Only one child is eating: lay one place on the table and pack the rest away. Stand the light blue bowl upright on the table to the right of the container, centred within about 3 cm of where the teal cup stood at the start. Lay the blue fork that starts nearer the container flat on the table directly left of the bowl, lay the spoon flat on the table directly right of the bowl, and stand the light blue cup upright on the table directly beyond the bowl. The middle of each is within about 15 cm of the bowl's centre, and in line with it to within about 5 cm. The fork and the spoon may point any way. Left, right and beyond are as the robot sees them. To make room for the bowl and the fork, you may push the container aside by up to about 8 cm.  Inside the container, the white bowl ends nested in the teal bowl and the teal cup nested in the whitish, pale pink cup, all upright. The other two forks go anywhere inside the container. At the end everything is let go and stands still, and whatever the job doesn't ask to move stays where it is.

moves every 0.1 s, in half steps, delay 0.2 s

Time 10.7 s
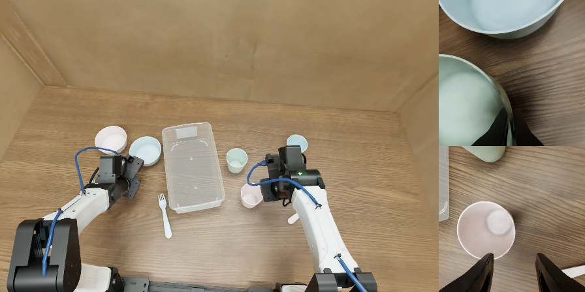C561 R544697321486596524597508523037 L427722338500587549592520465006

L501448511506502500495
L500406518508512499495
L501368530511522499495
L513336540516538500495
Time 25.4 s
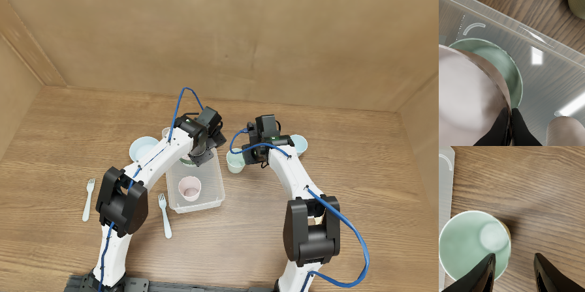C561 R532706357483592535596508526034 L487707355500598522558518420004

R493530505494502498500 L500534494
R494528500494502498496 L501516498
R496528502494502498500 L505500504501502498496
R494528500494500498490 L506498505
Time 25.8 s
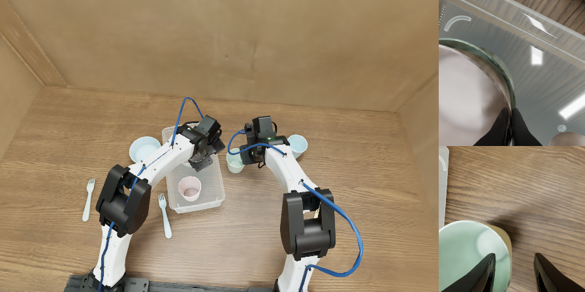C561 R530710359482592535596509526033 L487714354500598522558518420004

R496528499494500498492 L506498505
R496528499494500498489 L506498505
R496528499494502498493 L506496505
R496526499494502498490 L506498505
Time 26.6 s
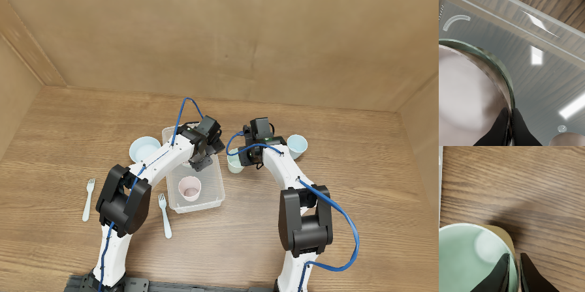C561 R530713359483593533596509525007 L487714354500598522558518420014

R502500501501500498495 L512452505507502495500
R502472507503500500495 L508426499504498495500
R501444511506500500495 L505402497504494495500
R499402513506496500495 L469406481500480494500
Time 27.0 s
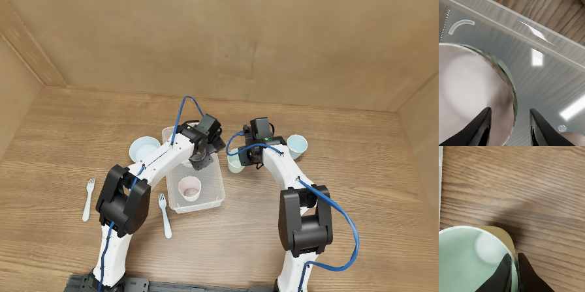C561 R530713359483593533596509525006 L487712355500597522558518420033

R497362519510492501495 L431418461497466495500
R493332518511488502495 L386438445497456492505
R491318513511484502495 L350460438495448490505
R466332494516480503495 L335482433494446489505
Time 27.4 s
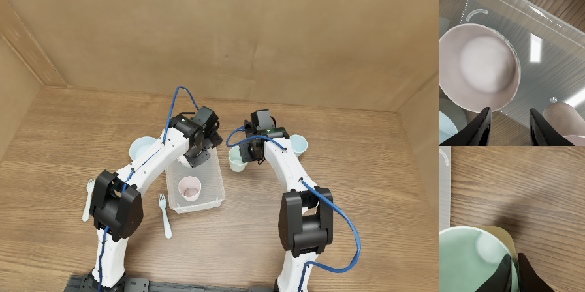C561 R530703358485595527596508526006 L482699351498598521563517425034

R442356476517480504495 L339492432494448489500
R406422428507478504495 L346500430495452488500
R381454402505480504495 L351502428495454488500
R375468385503484503495 L351504428495456488500
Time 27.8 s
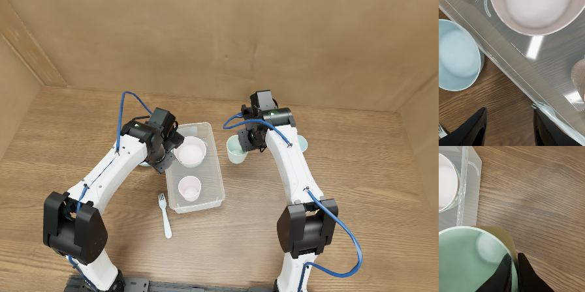C561 R525684356484595527594507533006 L453695342495598519582514445040

R376476384500488503495 L353506428496458486500
R385476394503492503495 L356508428496462486506
R391476400503494503495 L360512429496464486506
R420488425505498504495 L362514433498466485506
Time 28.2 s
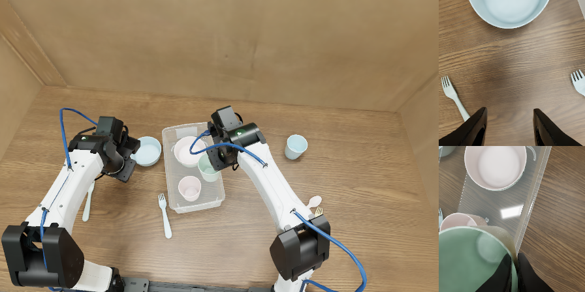C561 R502682338480595523588507547006 L426694333495598517595510471041

R448502447503500503495 L361516434498468485500
R481496473503504503495 L388540440498470485500
R498480493506506505495 L417564443496474483500
R504474501508504507495 L464582466496486486500
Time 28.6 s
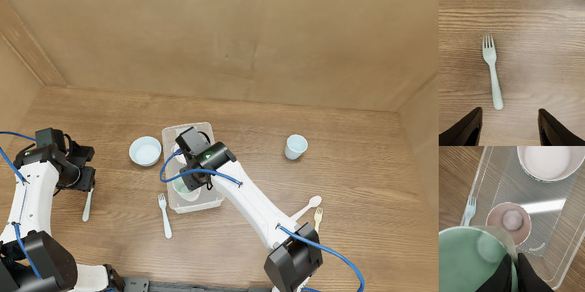C561 R486685325480596521586507551006 L395694322495599516600506500048

R504476495506502505495 L493586483496496489500
R505476494503502505495 L514560491498502490500
R505476494 L519538487496502489500
R505476494503502505495 L517524486495502490500
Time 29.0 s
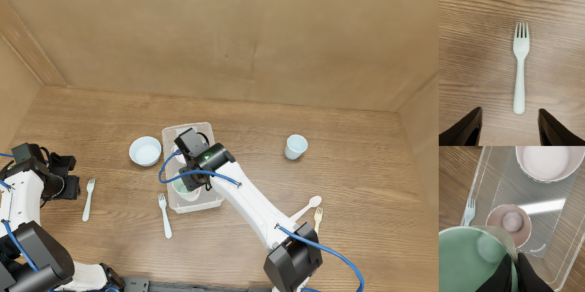C561 R486684326479595523586507550006 L387703320495598517600504507048

R505476494503500505495 L518522489497502492500
R505478494 L518520489497502492500
R502484494 L517522486497502492500
R501494496 L515516489497500492500
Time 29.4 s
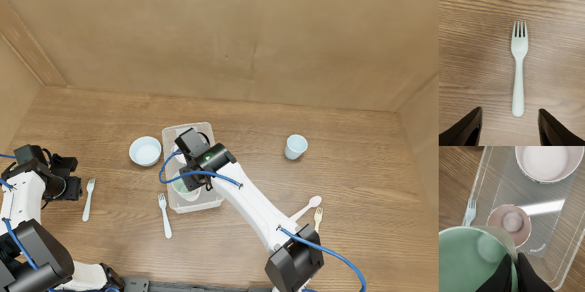C561 R486683326479595524586507550006 L388705320496598517600503506048

R501502496 L510510495
R501504496 L504504498
R500504497 L503502497
hold
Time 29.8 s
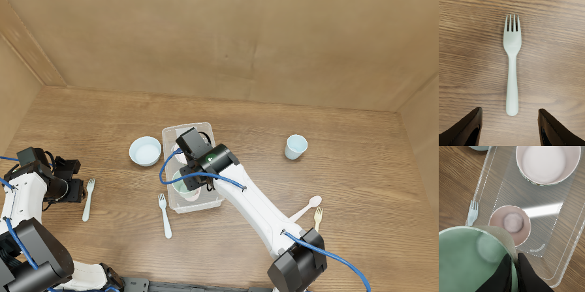C561 R486681326478594525586507550006 L390707319499599516600500506048

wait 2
R497514519 L504530490496498499500
R497526537 L506558484494498498500
R501552541497500497495 L505580486494498498500
R504576538494498495495 L502584489496496499500
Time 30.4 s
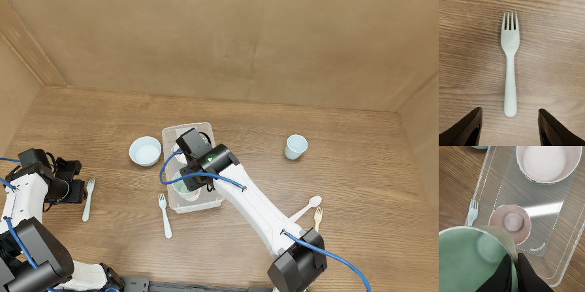C561 R487681326477594525586508550006 L391710318500599516600499506048

R502558525495498496495 L498568496
R500534516498496499495 L498554499
R498522511500496500495 L496536505
R502528507 L495528506
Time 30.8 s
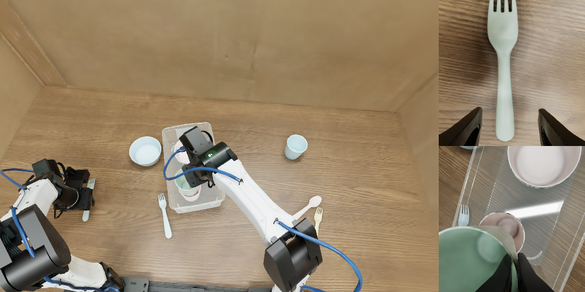C561 R487688330478594524587508549006 L392724317501599514600498506048

R505542504495498496495 L493518508
R503548503 L492512509502498504500
R500562506 L493510508
R503576505 L493512505
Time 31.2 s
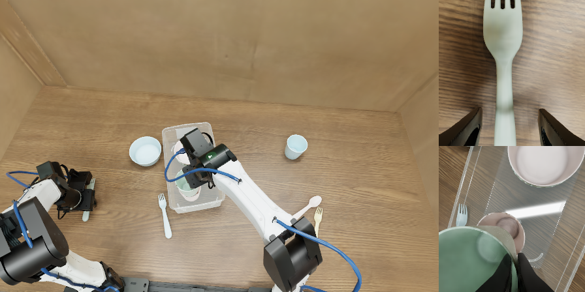C561 R487690330478595524586508550006 L391728318501599514600498506048

R506580502497500495495 L496514502497496503492
R509576502495500493495 L496518502497496503492
R507568504497500495495 L497514500499496502483
R506562505497500495495 L494512500499498502487
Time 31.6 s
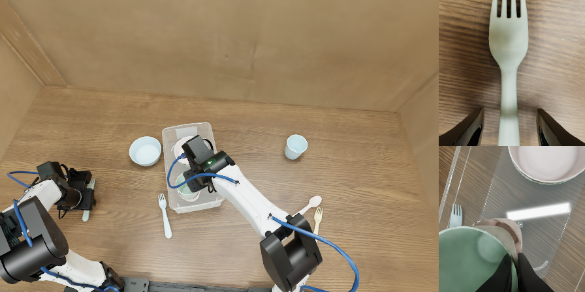C561 R487698330476594524586509550006 L390728319500599516600499506043

R503540508500500494495 L497508497497498503466
R501520514 L497506497496498505471
R501514514 L494504495496498505487
R498516514 L494504495496498505487
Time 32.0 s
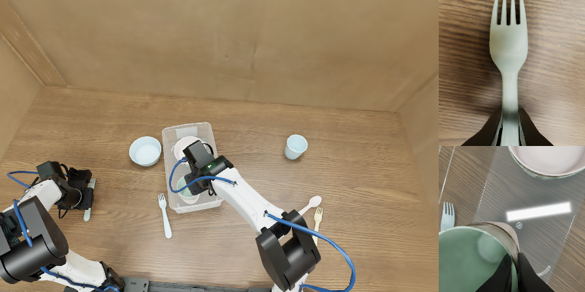C561 R487703330476594524586509550006 L391728320501598518600498506014

R498514514500500497525 L489474501498498506487
R498514514500500497525 L485442508501498508490
R498488517504500498517 L482396511503504508490
R499464520506500500500 L475354523509510514490
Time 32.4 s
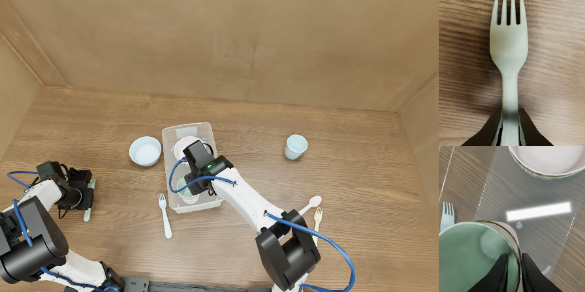C561 R487704330476594524586509550021 L391728319502599516600497507014

R521452503504504498500 L492328546518520516490
R543448487503508497500 L515326556518530516490
R594456465505520497500 L569364570514534512490
R631464450510532498500 L608402586512536511490
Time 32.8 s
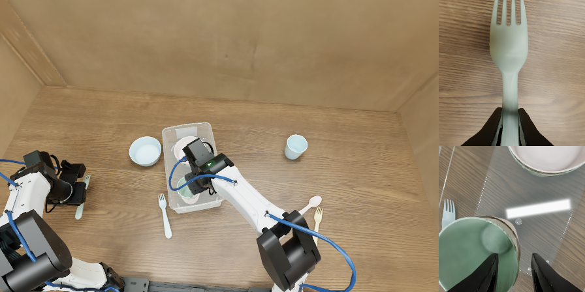C561 R489701328479595521587509549030 L394706319504599512600496499014

R660484438508540497507 L634436590509532508490
R665494439510544495507 L639452590508524507490
R666500438508546494507 L639468590506518505490
R666502438508546494500 L641476588503514505490
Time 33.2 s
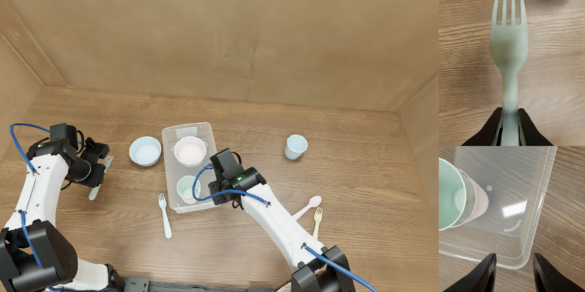C561 R510697319482595526593508536034 L413696330506599514597497476014

R666506435505544494505 L641478588506514505490
R664508431504542493500 L642480590506512505490
R660510430502538491500 L643482588507514504490
R657512430501534493500 L645484589509514505490
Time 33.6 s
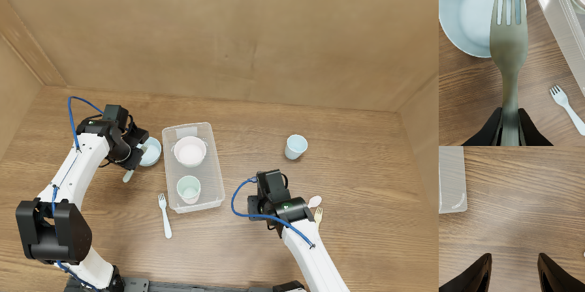C561 R542696306493594533600506504042 L443695345508599512591497460014

R651514430501530493506 L645486587509516505490
R647516429500526494506 L643488585510516504490
R626530435498520496506 L610498572509514502490
R608546443496516499500 L580508557509510502490
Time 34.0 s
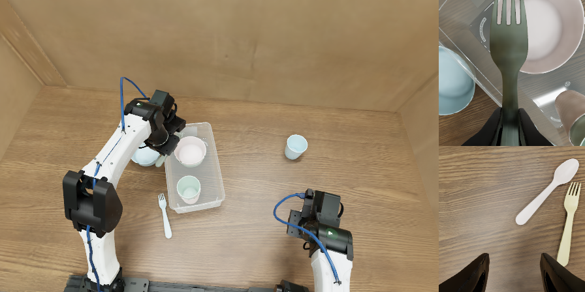C561 R572697294508594535596502473047 L468695358509599510585497448014

R562560477500502500500 L536504532509504502490
R529568504501492498500 L512494516509500502490
R501550508502490501500 L505484510509500502490
R493530499499494504500 L503484508507500504490
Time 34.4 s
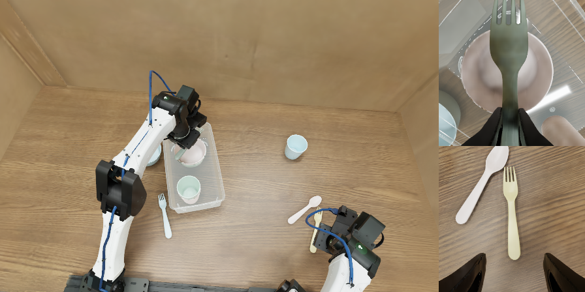C561 R587705289515593534593499464050 L478699363510599509582497444014

R494512500 L503484508507498504490
R496508502 L503484508509498502490
R497508500 L503484508509500502490
R499508502 L503484508507500501490
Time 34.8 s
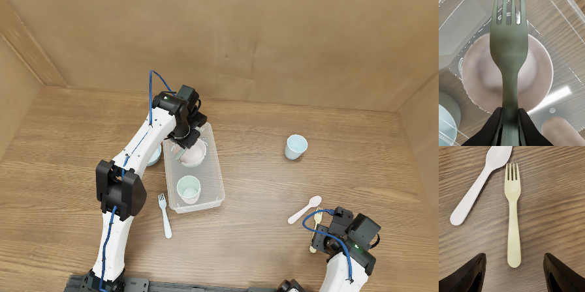C561 R587707289513593534594499465050 L478699363509599509583497444014

R497508500 L502484507507500501490
R497506500 L502484507
L502486507
L502486504
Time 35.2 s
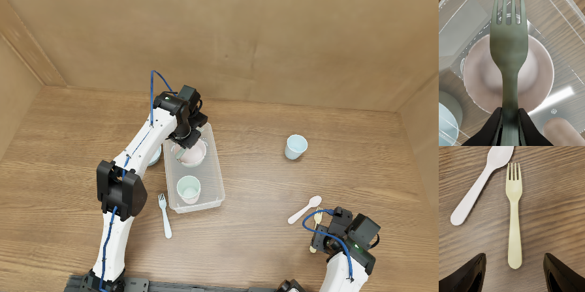C561 R586708289512593534594500466050 L478699363508599511582499443014

L502486504
L502490501
L502490501
L500492500
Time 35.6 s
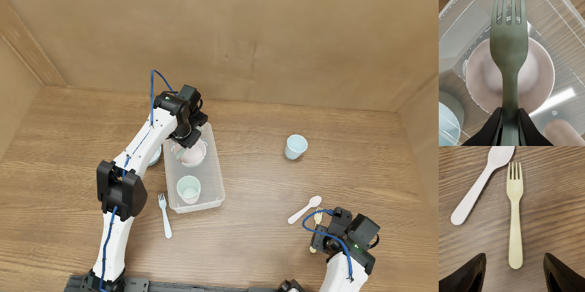C561 R586708289512593534594500466050 L478698364508599512583500443014

L500492500
L500492500
L500496500
hold
hold
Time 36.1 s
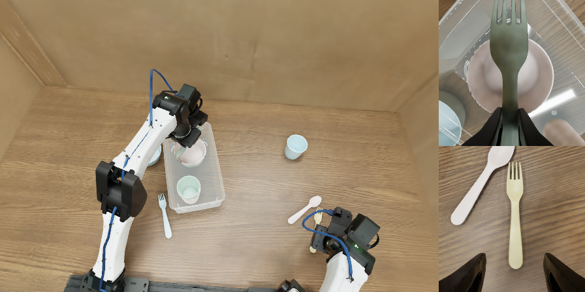C561 R586708289512593534594500466050 L478697364508599513583501444014

hold
R502536507499500502500 L498534496496498499490
R501572514496498502500 L497566495494498500490
R496592510493500505500 L492588482487500502490
R495590509493500505500 L488596477485500505490
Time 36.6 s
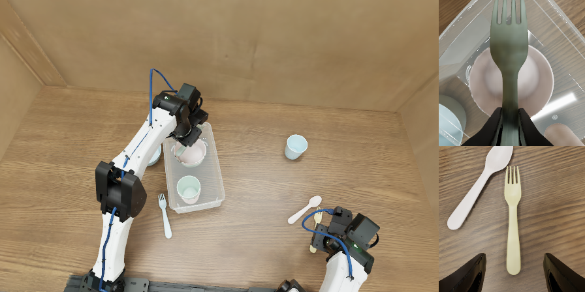C561 R588711290513593535594499466050 L479698366510598516583501444014

R498566506495502503500 L489582480486500504490
R497552500495502503500 L489570480489500504490
R500530500 L491546486490500502490
R503516503498502499500 L491528489493500502490
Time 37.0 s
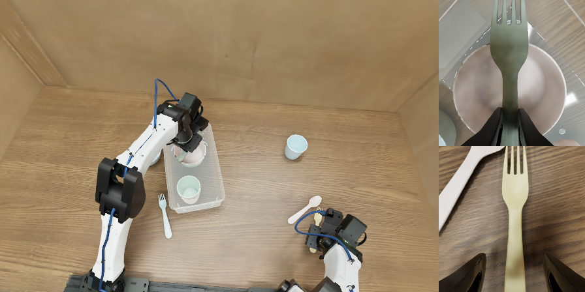C561 R588725293511593534595501468050 L479708365509598515583501444014

R505510504 L494518492493500502490
R502512501 L492520491493498502490
R498516499497502500490 L494520492493498502515
R495520496494502500490 L492518491493500502515
